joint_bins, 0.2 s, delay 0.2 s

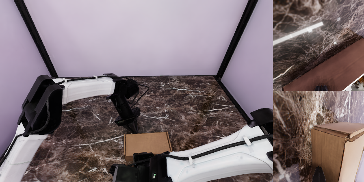R joints 89 116 70 -28 42 -17, 148 -7 30, 68 15 -72, 72 4 69, 0. L joints -44 137 115 -68 35 -31, 264 11 45, -41 -41 -81, -10 -86 49, 0. Camera -87 1 580, 76 0 -65, 0 -100 -1

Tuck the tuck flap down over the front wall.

128 128 128 128 128 128 2 128 128 128 128 128 128 0
